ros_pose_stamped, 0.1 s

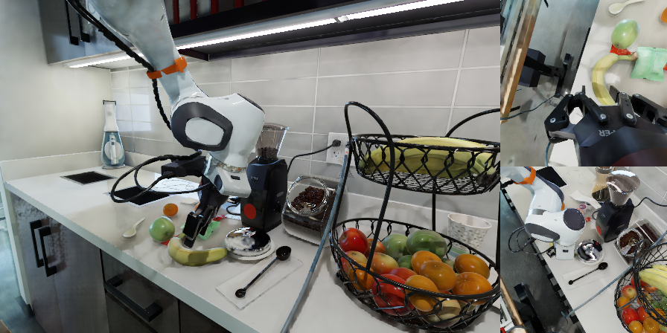R 403 -78 84, -9 36 -93, 97 25 0, 58. Camera 2 -464 381, 84 50 -22, 51 -86 3
pose: {position: {x: 0.4027, y: -0.0784, z: 0.0838}, orientation: {x: -0.603, y: -0.775, z: -0.117, w: 0.152}}
gripper: {position: 0.0583}

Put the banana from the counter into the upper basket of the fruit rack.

pose: {position: {x: 0.4087, y: -0.0764, z: 0.0838}, orientation: {x: -0.607, y: -0.771, z: -0.119, w: 0.149}}
gripper: {position: 0.0585}
